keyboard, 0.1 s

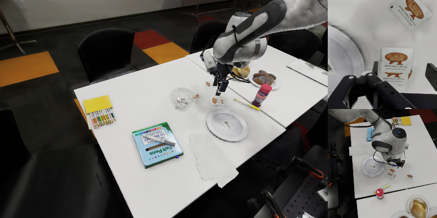R 296 539 679, 0 100 0, 2 0 100, 72. Camera 618, 5 71 70, 100 -7 0

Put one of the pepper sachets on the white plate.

> d1 f1 w1
